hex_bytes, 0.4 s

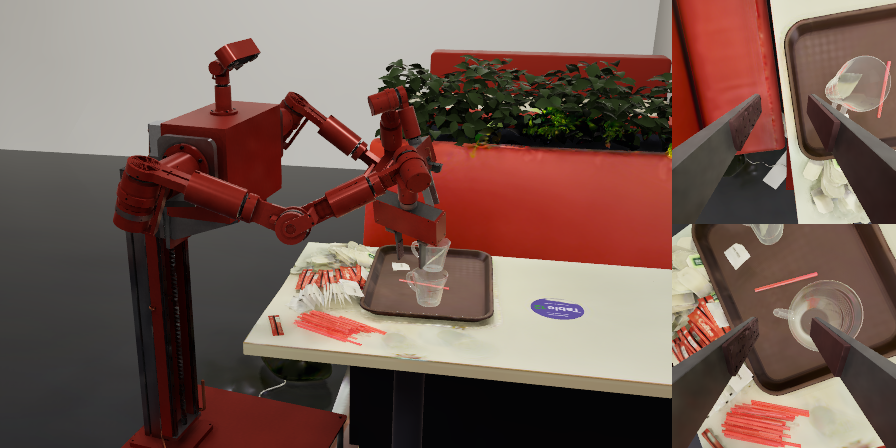R 176 703 1696, 10 91 39, 81 15 -56, 52. L 262 675 2019, 30 95 -11, -33 0 -94, 47. Camera 818, 0 34 94, 100 0 0

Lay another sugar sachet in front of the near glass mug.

4EA4927D4AAB464184733800800800800800800847
